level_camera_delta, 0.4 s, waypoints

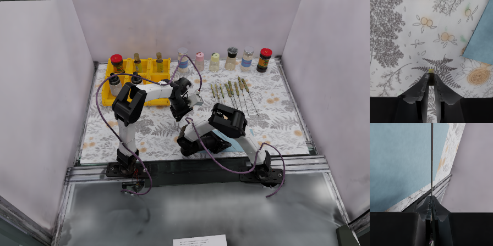R 204 1108 722, 75 43 50, 35 -90 26, 1. L -28 1102 870, 31 95 12, 34 1 -94, 7. Camera 1155, 0 79 61, 100 0 0

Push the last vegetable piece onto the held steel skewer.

R500500500500500500499 L573500547499599497498
